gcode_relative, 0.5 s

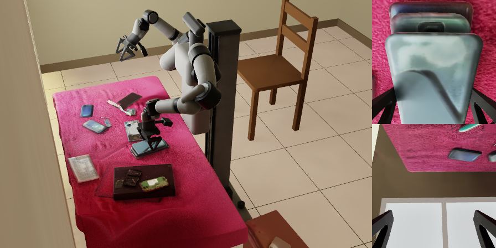R 299 -381 224, 71 0 -71, 0 100 1, 89. L 296 130 35, 1 -1 -100, -18 98 -1, 80. Base. Camera 677 1724 1330, -27 -76 -59, -94 33 0

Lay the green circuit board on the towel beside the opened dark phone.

T2 G91 G1 X-0.6 Y-0.9 Z-3.9 A-0.1 B0.0 C0.3 S90.0
